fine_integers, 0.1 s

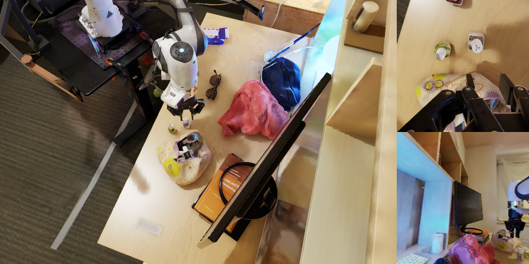R 644 -135 126, 4 -4 -100, 66 75 -1, 37. Camera 1074 -530 1138, -31 33 -89, 74 67 -1
64436,-13538,12553,10907,28887,-398,3705

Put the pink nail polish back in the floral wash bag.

61835,-12078,12249,12535,28858,-66,3762
